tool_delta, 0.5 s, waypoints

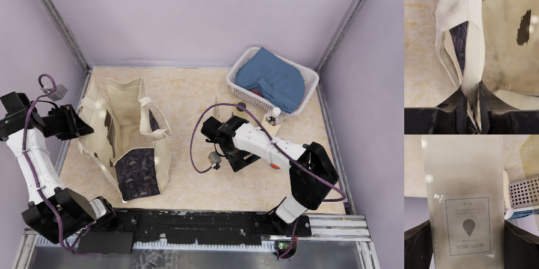R 169 824 403, 37 89 26, -42 -9 90, 75. L -380 709 414, 39 67 63, 90 -43 -10, 13. Camera 965, -1 88 48, 100 1 0

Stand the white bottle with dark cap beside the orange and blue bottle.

R488497518503480487460 L501498500501500500487
